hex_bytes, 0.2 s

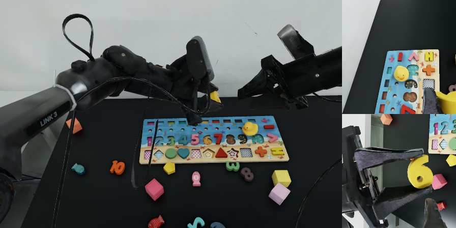R 139 337 348, -73 64 22, 66 75 3, 35. L 72 358 372, 78 57 24, 13 23 -96, 36. Camera 642, -4 73 68, 100 5 0

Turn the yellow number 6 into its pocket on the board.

8027CE86A8798237B5A848037FD805800800800FFF
